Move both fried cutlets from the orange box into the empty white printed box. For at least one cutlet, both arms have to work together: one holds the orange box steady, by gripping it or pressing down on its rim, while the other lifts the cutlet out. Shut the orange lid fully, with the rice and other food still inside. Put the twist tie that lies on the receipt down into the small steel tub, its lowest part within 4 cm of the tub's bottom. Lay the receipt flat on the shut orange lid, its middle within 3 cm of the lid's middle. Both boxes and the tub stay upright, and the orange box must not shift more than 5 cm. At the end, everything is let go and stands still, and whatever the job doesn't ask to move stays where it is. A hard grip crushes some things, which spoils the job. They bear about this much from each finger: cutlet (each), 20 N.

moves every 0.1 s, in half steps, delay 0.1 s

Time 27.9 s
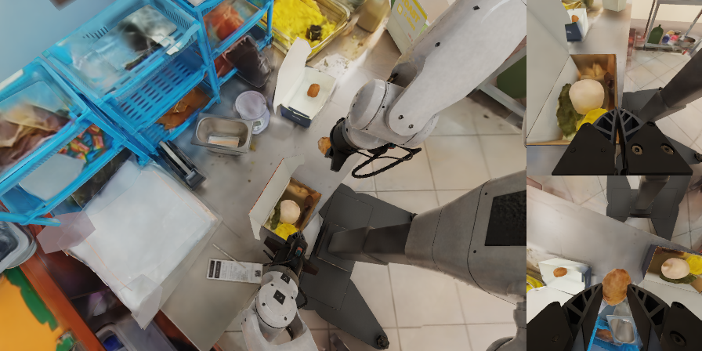C574 R546646314494598521463518409030e603540341 L531683260536570561586500449003e540600157

R523434598499542503500
R525432597498540501500
R525432597498540501500
R525432597499542503500
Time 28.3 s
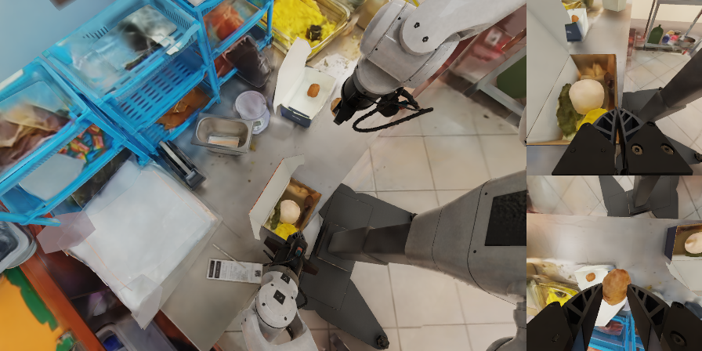C574 R552633334501598522438518423030e618538347 L531683260536570561586500449003e540600157

R514460557501524502500e536490496
R502486519501506502500e511488490
hold
hold
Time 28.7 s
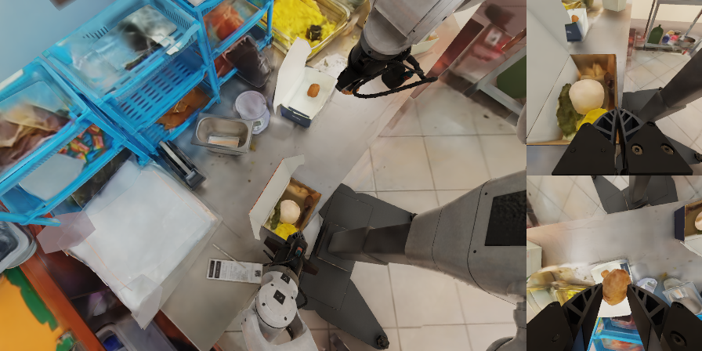C574 R554626344503598522428517433030e625537348 L531683260536570561586500449003e540600157

hold
R495508503497502499500e492502502
R478536515496508500500e469510504
R458574533495514498500e440522509
R449608551495516498500e415536512
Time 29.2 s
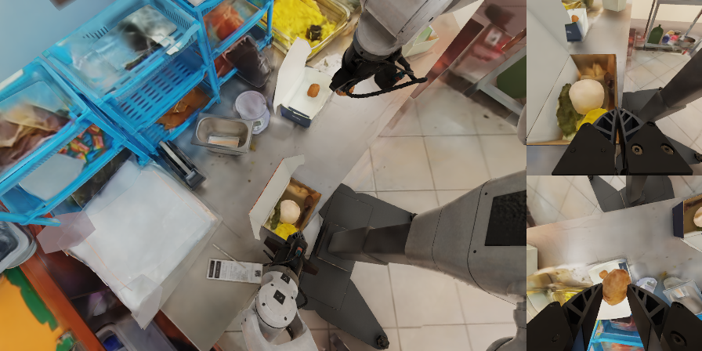C574 R552629345503598520427516434030e623538348 L531683260536570561586500449003e540600157

R447634565497518499500e404552513
R458650574501516497500e401564512
R470654572505512496500e406574508
R483640566507508497500e420572505
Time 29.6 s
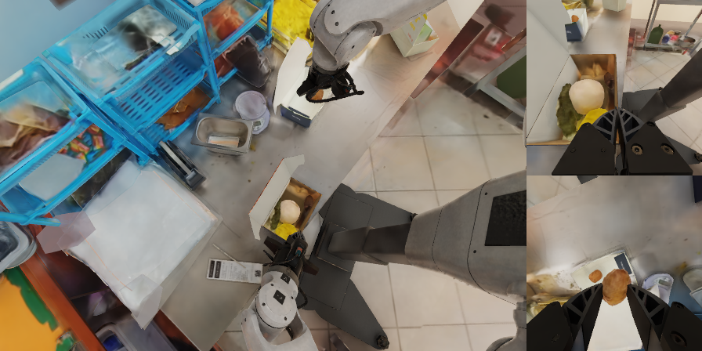C574 R540658359505598518419515443030e603549350 L531683260536570561586500449003e540600157

R492612553505504497500e441562502
R499570534e465540501
R501528515e487518500
R497506504
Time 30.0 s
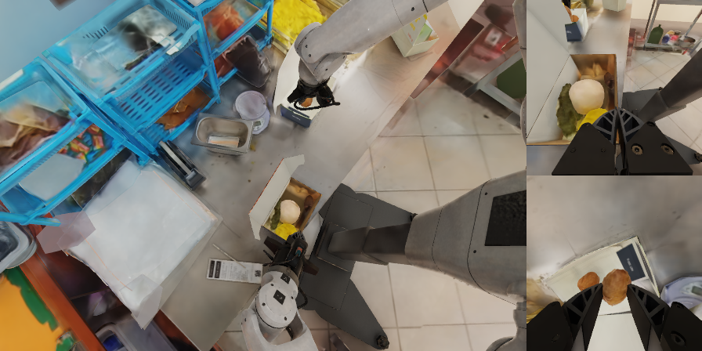C574 R538677367507598520418517446030e592559351 L531683260536570561586500449003e540600157

hold
hold
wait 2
R502512499503498501500
R502522499
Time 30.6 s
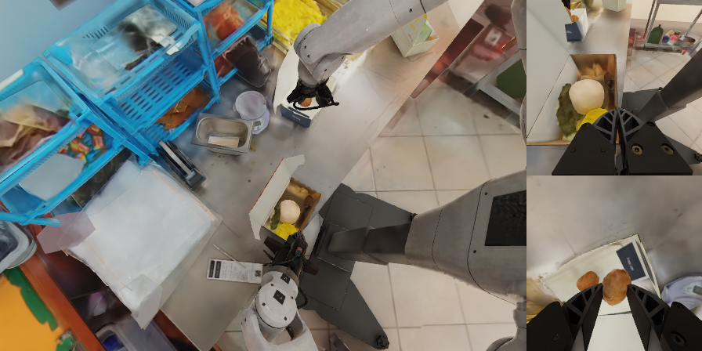C574 R538677368507598521418517446030e591560351 L531683260536570561586500449003e540600157

R504530498
R503530501
R501528502
R501528502
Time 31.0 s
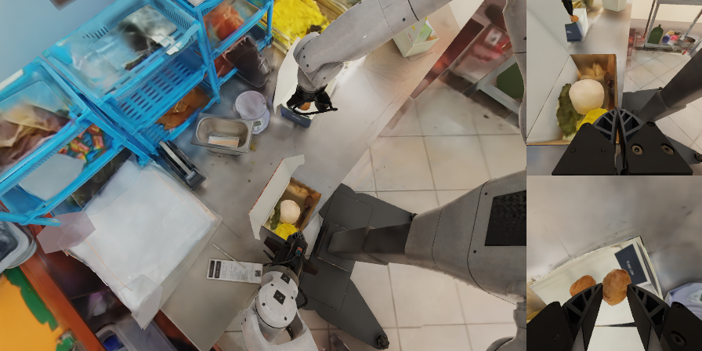C574 R538683367506597521418517445030e590563351 L531683260536570561586500449003e540600157

R501528502
R501530502
R500518500500500500514
R500506500500500500514
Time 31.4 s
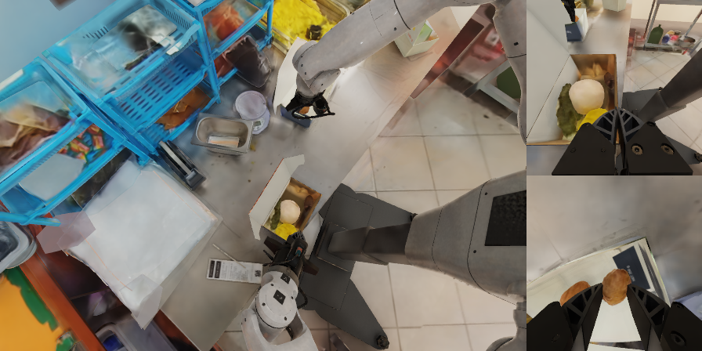C574 R538688367507597521418518445032e588566351 L531683260536570561586500449003e540600157

R498500501500500500510
hold
hold
hold
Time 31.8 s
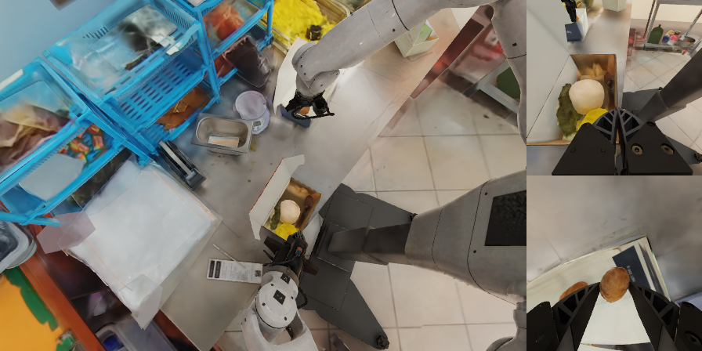C574 R538688368506597522418518445043e588565351 L531683260536570561586500449003e540600157

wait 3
R499452494
R498404487
R510382484
R535390481
R555398476
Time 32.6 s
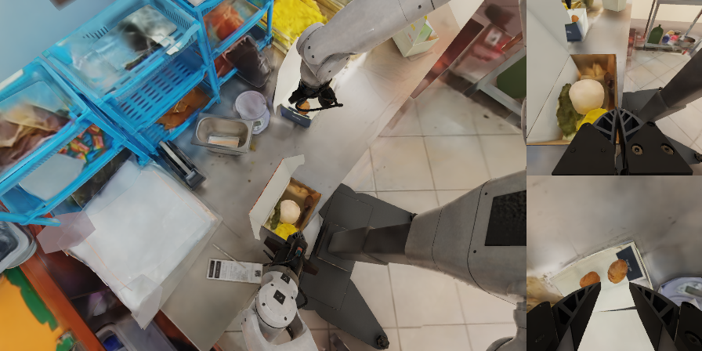C574 R539674365507597522419518445043e593557350 L531683260536570561586500449003e540600157

R561400475
R539442484
R513480496
R504500500
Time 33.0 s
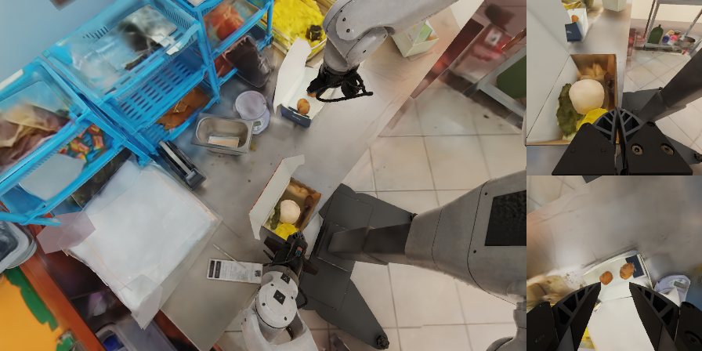C574 R548656361506597522419518445043e607544349 L531683260536570561586500449003e540600157

hold
hold
L500500500500500500518
L500500500500500500518
L498500501500500500512
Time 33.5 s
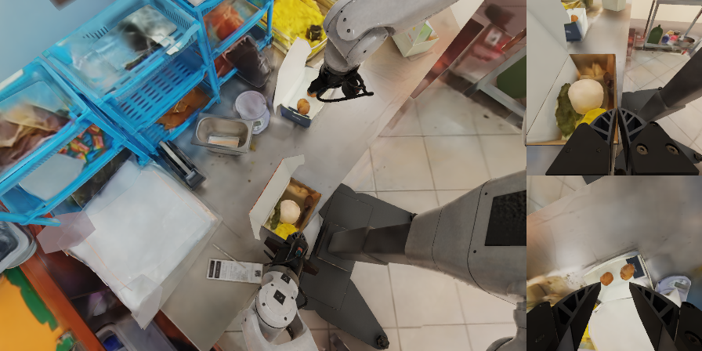C574 R549656361506597521419518445043e607544349 L531683260536571561586500449008e540600157

hold
hold
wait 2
L478464491499500503500
L459428480497500504500
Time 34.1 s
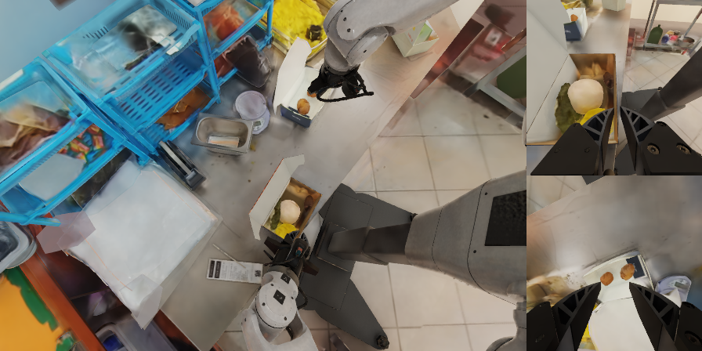C574 R549656361507597521418518445043e608544350 L531682259537571560586499449020e540599158

L440406505493498508494
L439406534491500509494
L439402554492502511490
L438404552491502509492
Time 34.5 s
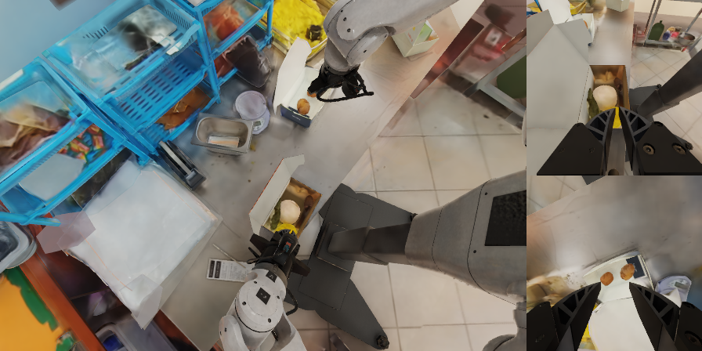C574 R549656361507597521418518445043e608544350 L522668260535575556586498449015e539596158

L438408556493502508493
L435414563495502507495
L435424572496502506500
L434430574496500506500
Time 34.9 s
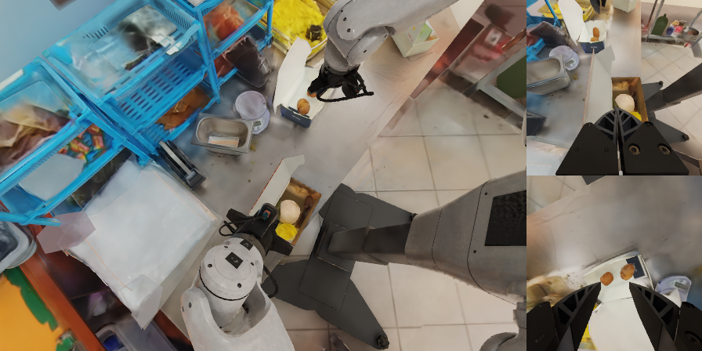C574 R549656361507597521418518445043e608544350 L508649272531580551586499449000e529591171

L449476560
L463516547
L482546527498502501504
L494554516
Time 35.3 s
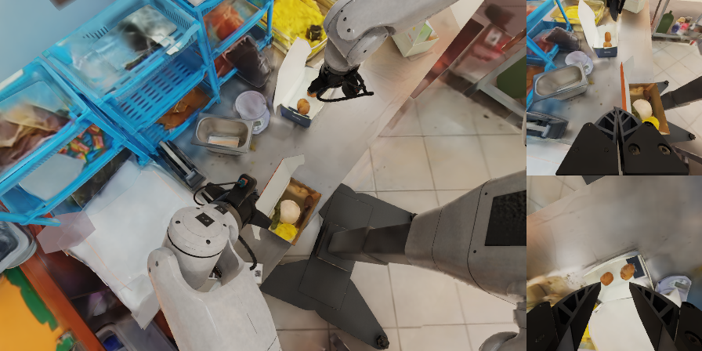C574 R549656361507597521418518445043e608544350 L498646283529582550586501449000e523589184

L512550503
L524546495499498498500
L533538486499494498500
L534534479496492497500
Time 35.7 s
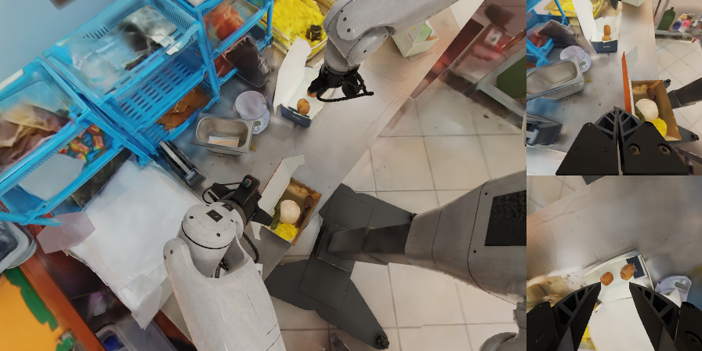C574 R549656361507597521418518445043e608544350 L501655284528582550586501449000e523592184

L537528475496490497500e515502462
L537526475497488499500
L538524473497488499500
L539524475499486498500
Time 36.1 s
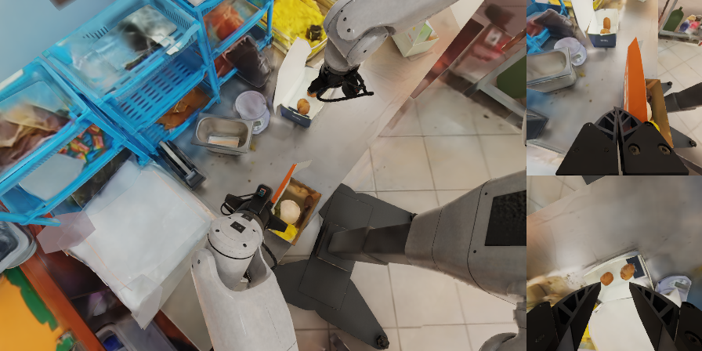C574 R549656361507597521418518445043e608544350 L507660280525583551590500456000e526593177

L539524475497484499500
L540522472496484497500
L539522475499482498500
L537526475497480499500
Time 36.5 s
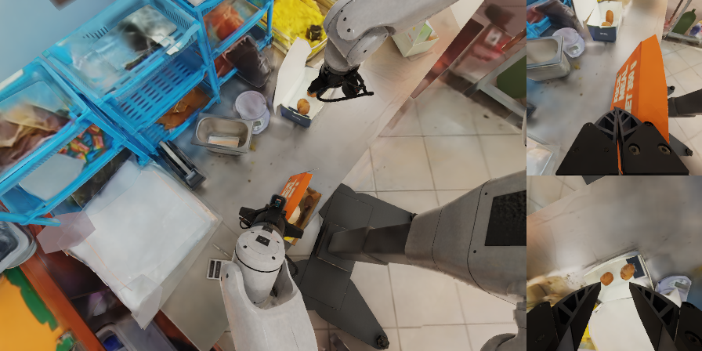C574 R549656361507597521418518445043e608544350 L514664276519583552595499467000e530595169

L540528476496482497500
L536528478496482497500
L532530478496482497500
L529530482497482499500
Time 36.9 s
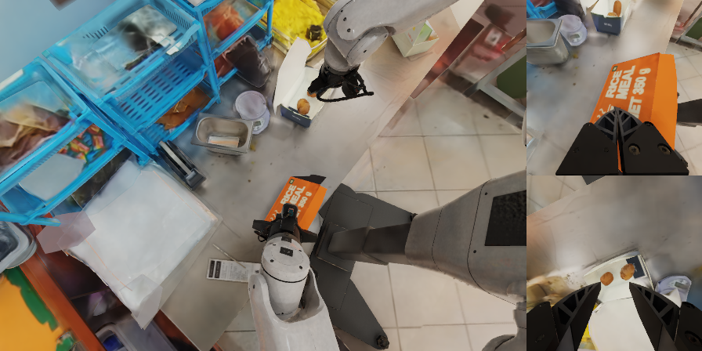C574 R549656361507597521418518445043e608544350 L520670272512584553598498481000e535597163

L524530486497484499500
L523528487498486496500
L517524490498488496500
L514522491497490499500
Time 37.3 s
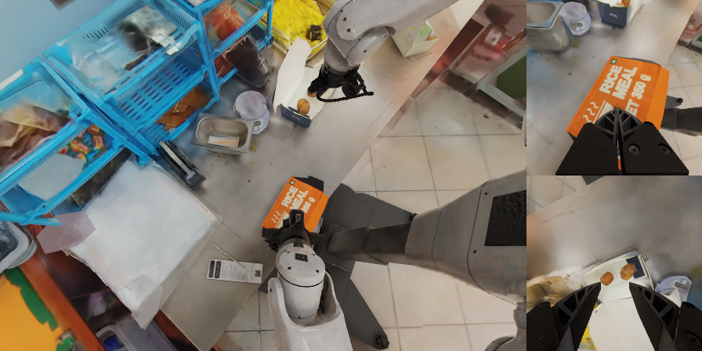C574 R549656361507597521418518445043e608544350 L524675269506585553600497492000e538599160

L511520495497492499500
L511520495499492498500
L503478496499494498522
L497438499499498498522e501470493
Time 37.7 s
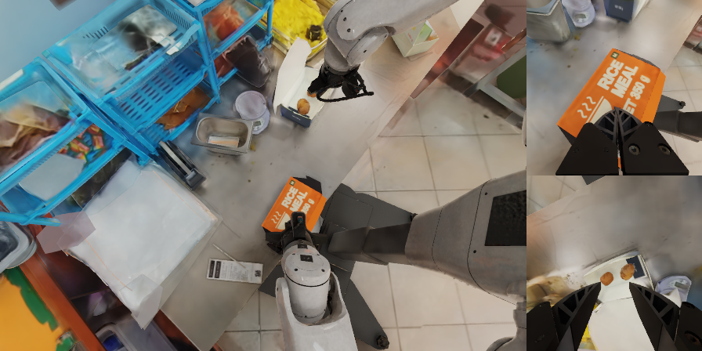C574 R549656361507597521418518445043e608544350 L526678268504586552600496499003e538600159

L460428508501500502515e493464503
L432440511
L448468507
L480486505
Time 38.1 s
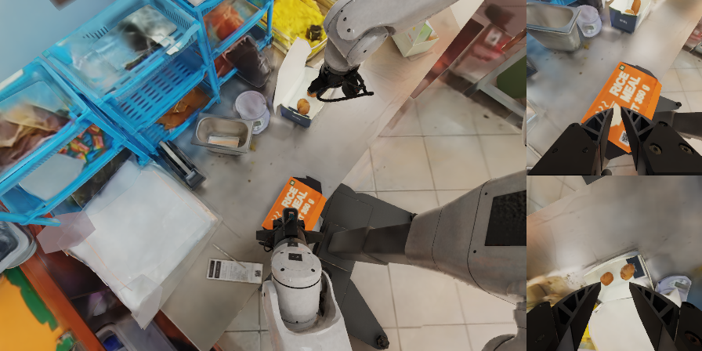C574 R549656361507597521418518445043e608544350 L520668269505586551600495499022e537596160

hold
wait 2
L496502502502498499500e500500500
L482506504502490499500e499502503
L460510508504480498500e495502507
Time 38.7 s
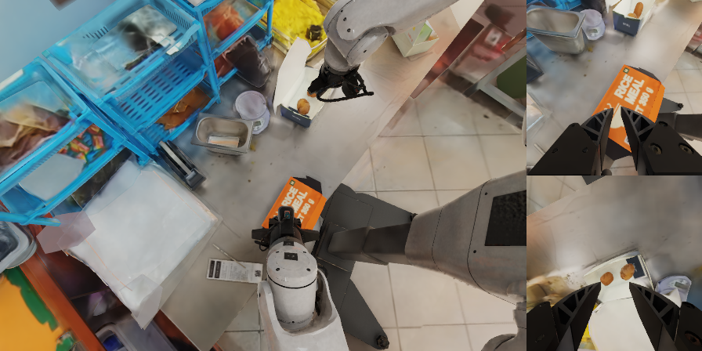C574 R549656361507597521418518445043e608544350 L517666270503585552600496501022e536595161

L442518508503472496500e492504511
L426526503503464496500e489504514
L415532494501456497500e488506517
L406542481496450495500e486506518
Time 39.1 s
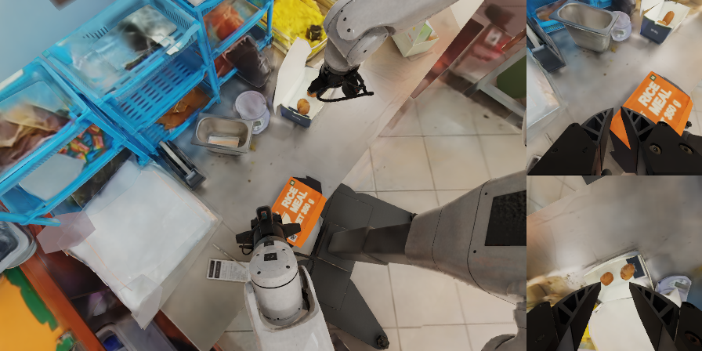C574 R549656361507597521418518445043e608544350 L503670271492584554597494524022e535596163

L403548469493448495500e484506521
L409552455490446494500e485506520
L417554442487446495500e487506519
L428552435484450494500e487506519
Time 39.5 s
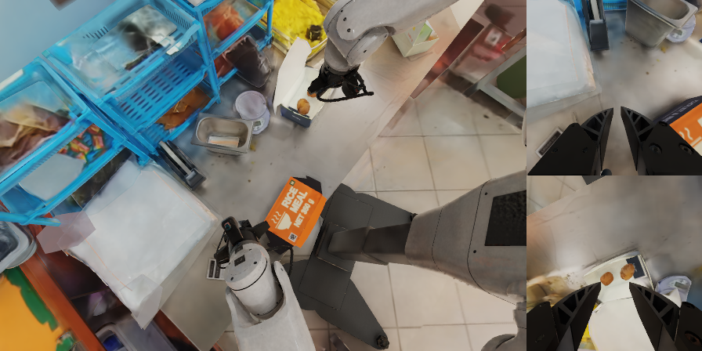C574 R549656361507597521418518445043e608544350 L484679264476587543580493559022e532597167

L445550433484458494500e489506519
L460540439484464494500e492504515
L474532450487472495500e493504512
L486518471492484497500e496502506
